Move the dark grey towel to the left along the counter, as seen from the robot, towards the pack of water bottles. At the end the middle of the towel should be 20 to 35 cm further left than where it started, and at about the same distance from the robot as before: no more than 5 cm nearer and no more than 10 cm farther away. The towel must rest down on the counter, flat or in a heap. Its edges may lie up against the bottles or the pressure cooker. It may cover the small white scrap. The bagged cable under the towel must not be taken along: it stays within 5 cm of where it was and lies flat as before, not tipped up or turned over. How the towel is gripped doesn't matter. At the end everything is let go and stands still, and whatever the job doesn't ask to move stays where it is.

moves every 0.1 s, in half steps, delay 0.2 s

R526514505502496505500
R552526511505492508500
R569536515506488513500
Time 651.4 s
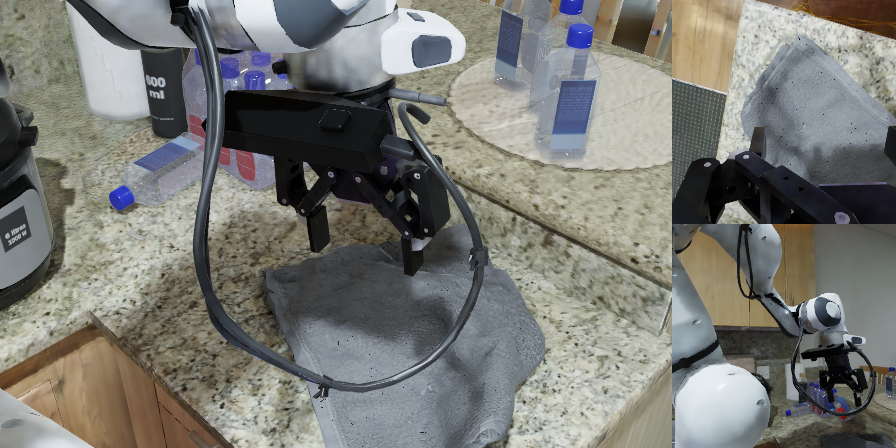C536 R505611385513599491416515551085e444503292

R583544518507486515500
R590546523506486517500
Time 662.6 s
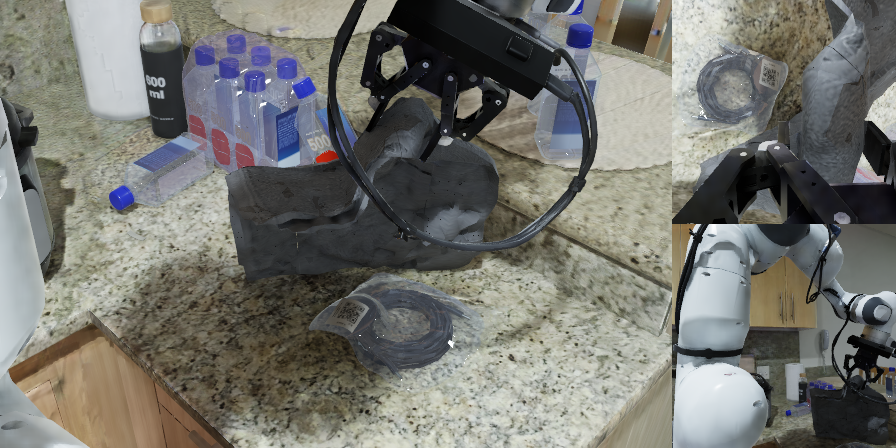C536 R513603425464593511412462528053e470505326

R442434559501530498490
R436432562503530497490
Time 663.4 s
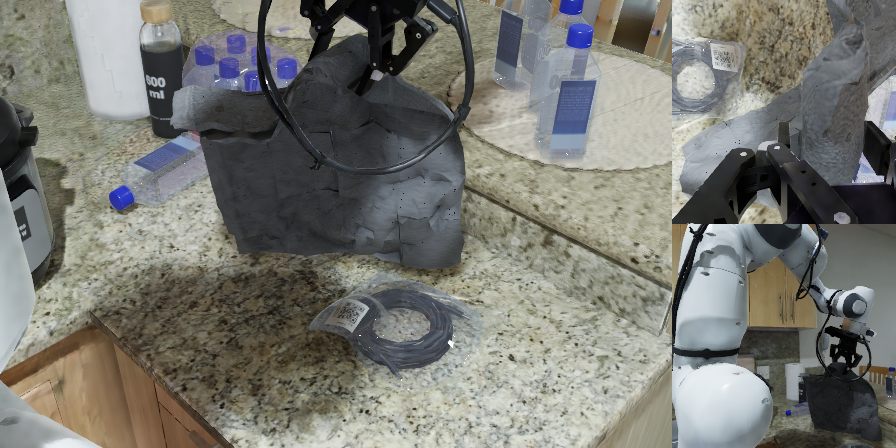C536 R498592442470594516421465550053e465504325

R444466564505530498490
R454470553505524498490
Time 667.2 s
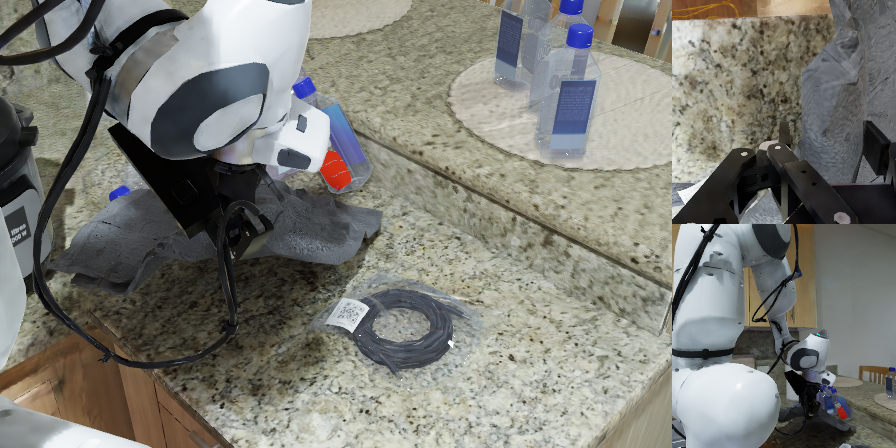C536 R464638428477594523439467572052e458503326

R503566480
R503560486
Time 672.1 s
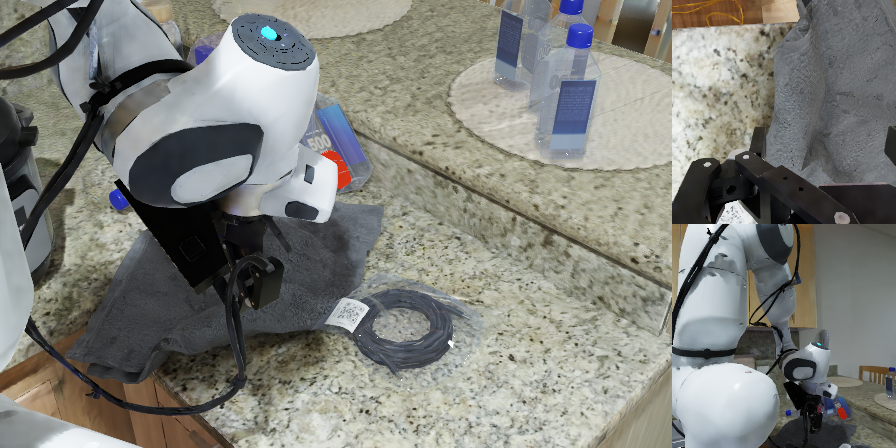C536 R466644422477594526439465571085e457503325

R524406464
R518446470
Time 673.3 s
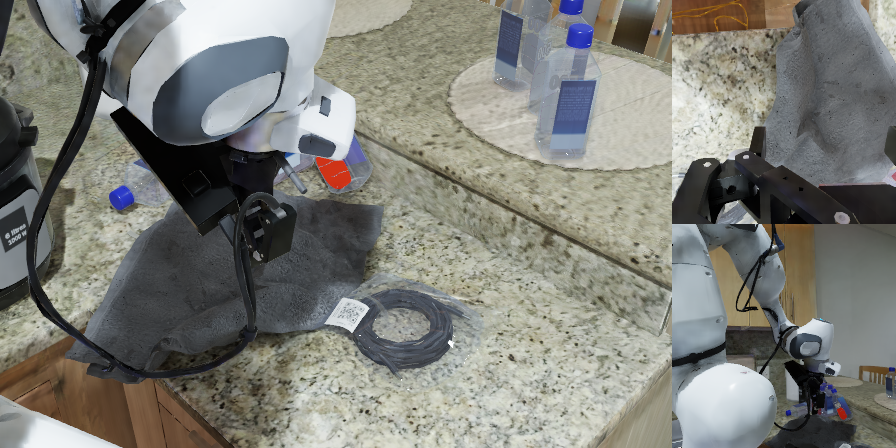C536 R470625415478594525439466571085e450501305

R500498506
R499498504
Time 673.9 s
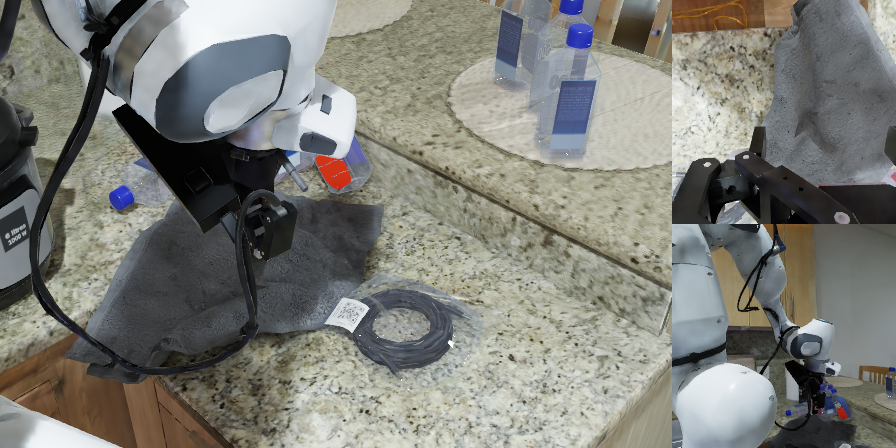C536 R470625416477594525439466571085e451501306

hold
hold
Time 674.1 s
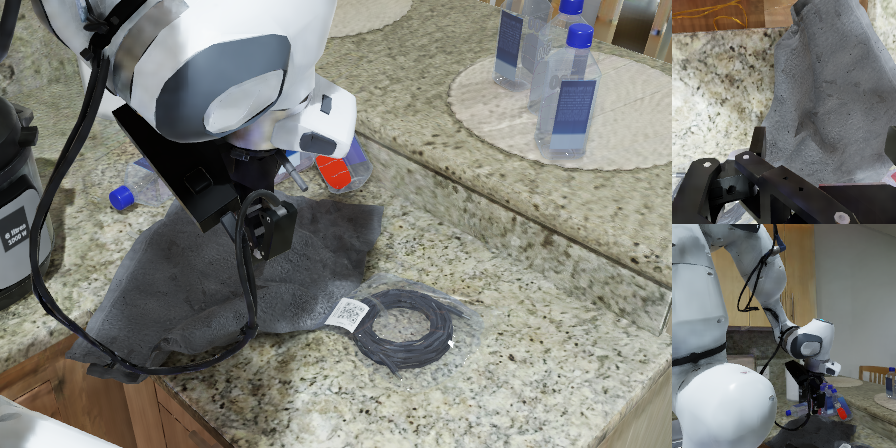C536 R470625416477594525439466571085e451501306

hold
hold
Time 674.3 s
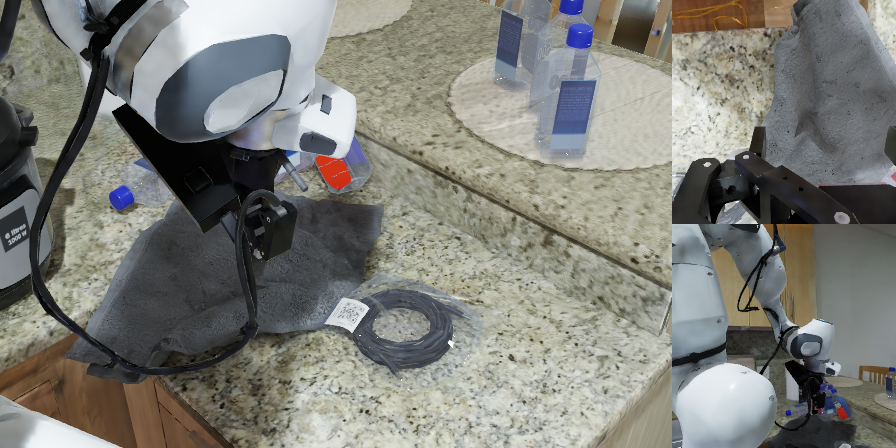C536 R470625416477594525439466571085e451501306

hold
hold
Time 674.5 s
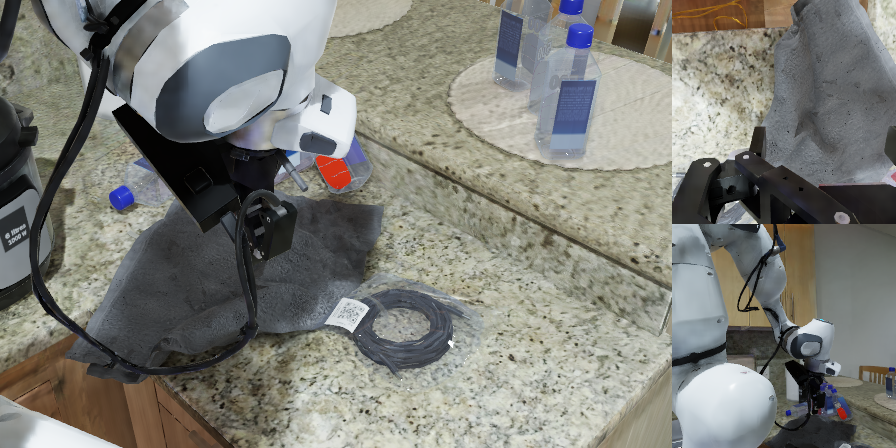C536 R470625416477594525439466571085e451501306

hold
hold
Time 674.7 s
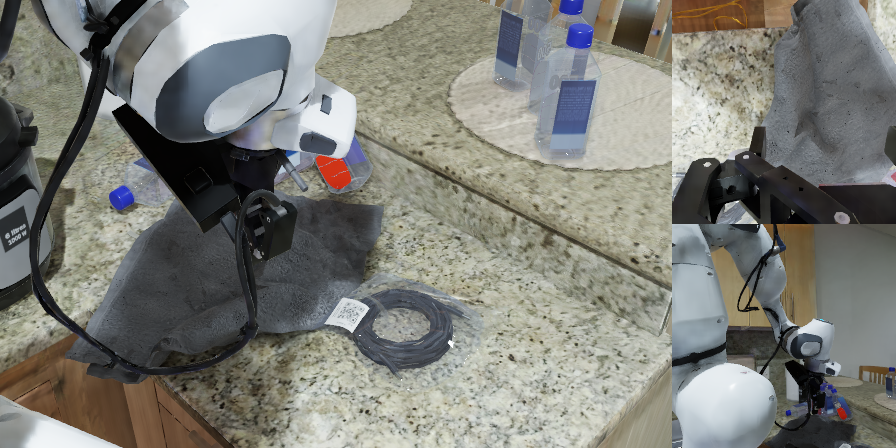C536 R470625416477594525439466571085e451501306

hold
hold
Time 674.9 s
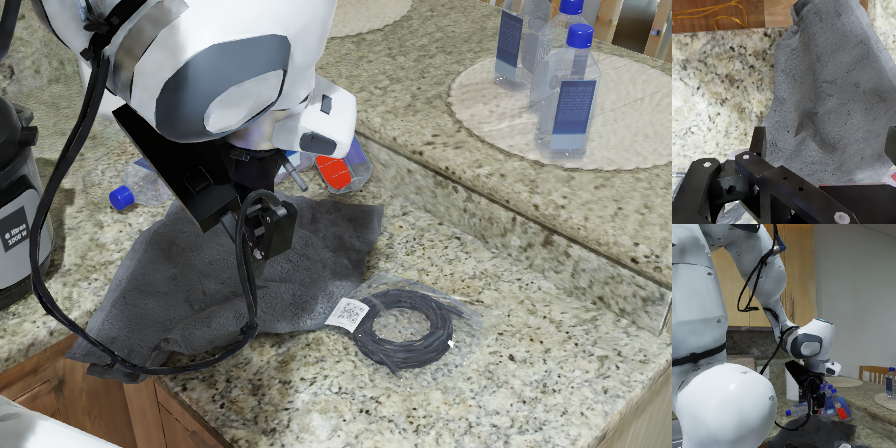C536 R470625416477594525439466571085e451501306

done
